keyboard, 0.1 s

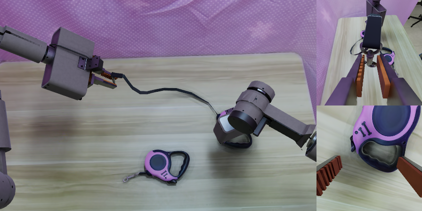R 216 1002 357, -1 100 3, 92 0 38, 68. L -110 767 406, 78 63 -5, -7 0 -100, 14. Camera 1069, 0 91 41, 100 0 0

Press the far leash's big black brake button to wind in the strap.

R> f6 s1 k1 L> x14
